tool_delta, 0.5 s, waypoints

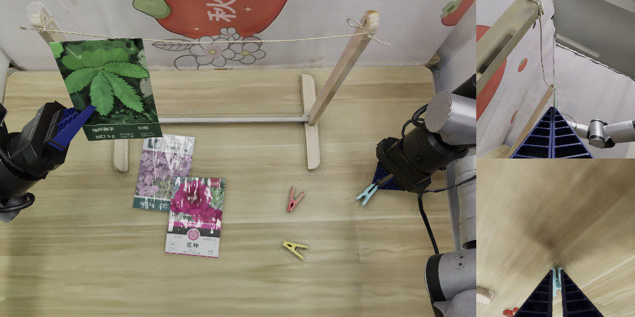R 303 934 150, -20 97 -16, 64 1 -77, 12. L -213 594 206, 75 -56 36, 4 -50 -86, 2. Camera 954, 0 98 21, 100 0 0

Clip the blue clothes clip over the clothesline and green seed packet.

R475477394523508471493 L499497498500500500498
